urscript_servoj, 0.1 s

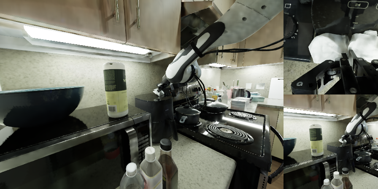R joints -5 14 -3 -115 6 179 -13, 758 -121 337, 75 -12 -65, 5 99 -13, 10. Camera 258 408 420, 81 -57 -15, -58 -81 -5
servoj([-0.0898, 0.2466, -0.0600, -2.0037, 0.1017, 3.1190, -0.2308])
rq_move(227)

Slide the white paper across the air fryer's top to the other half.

servoj([-0.0829, 0.1837, -0.0672, -2.0543, 0.0948, 3.0960, -0.2210])
rq_move(255)
